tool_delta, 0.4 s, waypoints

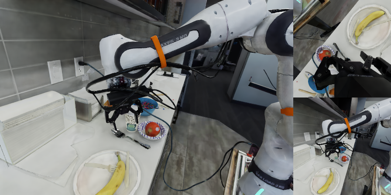R -42 355 487, 23 97 -6, -89 18 -41, 88. Camera 484, 5 40 91, 99 -11 0

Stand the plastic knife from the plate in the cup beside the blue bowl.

R539532538509509539501
